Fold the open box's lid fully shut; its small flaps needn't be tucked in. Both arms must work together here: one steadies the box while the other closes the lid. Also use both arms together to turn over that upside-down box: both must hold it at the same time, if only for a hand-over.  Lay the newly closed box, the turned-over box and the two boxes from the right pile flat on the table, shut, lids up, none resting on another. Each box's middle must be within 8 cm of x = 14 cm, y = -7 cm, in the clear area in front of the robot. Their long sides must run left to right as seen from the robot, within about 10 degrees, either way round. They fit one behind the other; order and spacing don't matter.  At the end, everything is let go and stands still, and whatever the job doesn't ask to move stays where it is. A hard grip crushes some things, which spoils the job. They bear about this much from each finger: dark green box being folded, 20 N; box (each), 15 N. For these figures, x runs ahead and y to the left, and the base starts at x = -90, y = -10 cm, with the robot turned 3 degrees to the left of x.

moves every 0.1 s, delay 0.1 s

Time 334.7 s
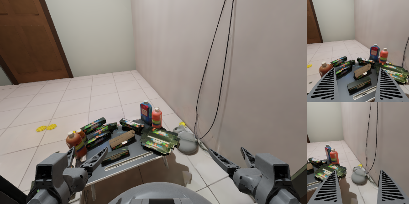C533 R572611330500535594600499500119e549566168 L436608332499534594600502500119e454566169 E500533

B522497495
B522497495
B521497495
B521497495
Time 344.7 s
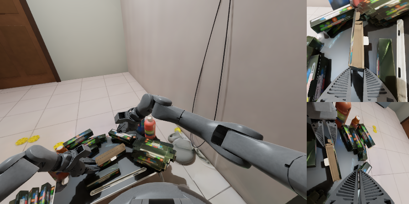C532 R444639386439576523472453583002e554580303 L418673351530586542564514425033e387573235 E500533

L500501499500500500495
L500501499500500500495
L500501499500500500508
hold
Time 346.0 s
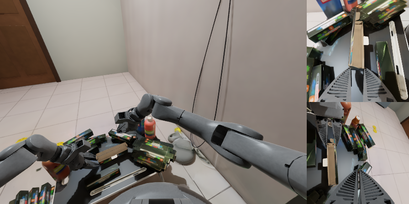C532 R444639386439576523472453583002e554580303 L419669355538587533547513413033e385568245 E500533

L496493526502513500500
L497497522502510500500e500490531
L497500518502507500500e501490527
L495496514502503500500
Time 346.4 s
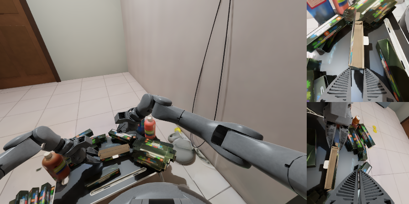C532 R444639386439576523472453583002e554580303 L418671361542587527533513407033e385566257 E500533

L498494509
L502497503
L502498500
L502498501
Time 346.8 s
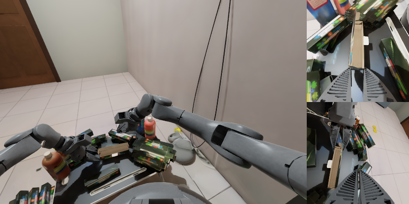C532 R444639386439576523472453583002e554580303 L417670363542586528533515407033e385565259 E500533

L502498501
L502499500
hold
hold
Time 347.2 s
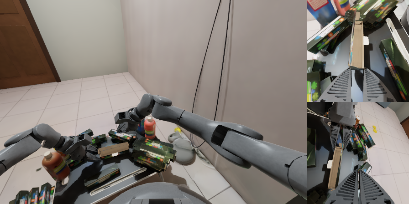C532 R444639386439576523472453583002e553580303 L418669363542586528533515407033e385565260 E500533

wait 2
R492508499 L497504508
R484515498 L495508516
R482524496 L495509516501499500500
R485529495 L497507513
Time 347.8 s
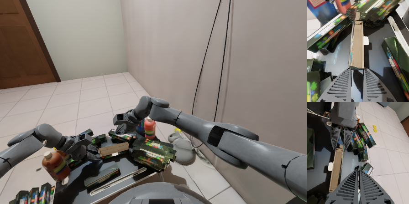C532 R440644385439576523472453584002e550580302 L417672367543586529534514407033e386566263 E500533

R492530496 L498506506e501495510
R496528497 L499502504e498492508
R498525498 L496499502
R498522497 L497500502
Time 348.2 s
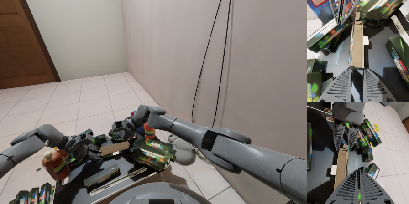C532 R439655385439576523472453584002e546582299 L416673368543586529534515407033e387565266 E500533

R501513492
R503506486
R506505484
R507506483 Le498493504
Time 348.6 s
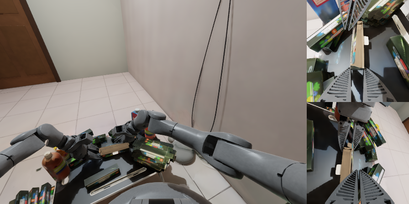C532 R439657381439576523472452584002e548585297 L416673368543586529534515407033e386565266 E500533

R507508483 Le498492504
R506510483 L496499500
R505514486 L498499500
R504516489
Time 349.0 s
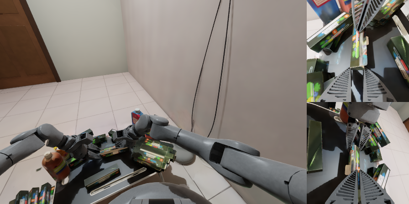C532 R441660375439576522472453584002e553588294 L416673368543586529534515407033e386563267 E500533

R502515495
R500514498 L499501499
R499509499
R498503499
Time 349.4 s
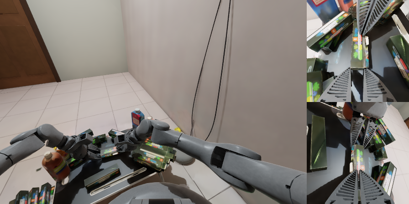C532 R442665374439576523472453584002e553590292 L416674368542586529533515407033e386563267 E500533

R499501499
R499501499
R499501499
R498501499
R499501499
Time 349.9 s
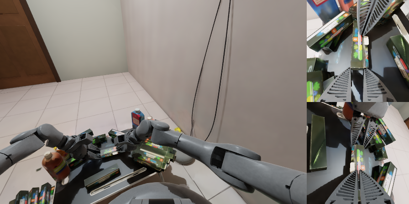C532 R442665374439576523472453584002e553590292 L416674368542586529534515407033e386563267 E500533

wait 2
R500491499 L501500500500500500514
R500480498499500500500 L501500500500500500511
R505473500492504504500 L499500499500500500506
R509470502485508508500 L497499498
